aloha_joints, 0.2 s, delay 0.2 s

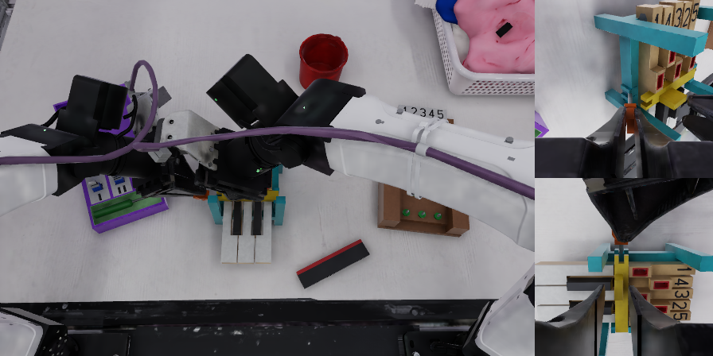R joints 52 104 80 -37 -18 -32, 235 53 118, 2 58 -82, 100 -3 0, 22. L joints -18 84 43 -18 34 -31, 250 111 81, 22 -66 -72, -2 -74 67, 7. Camera -3 6 699, 40 -1 -92, -1 -100 1
[-0.321, 1.475, 0.749, -0.309, 0.586, -0.542, 0.08, 0.907, 1.812, 1.399, -0.639, -0.313, -0.555, 0.24]

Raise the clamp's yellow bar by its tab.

[-0.321, 1.475, 0.749, -0.309, 0.586, -0.542, 0.00, 0.897, 1.841, 1.346, -0.585, -0.324, -0.559, 0.25]
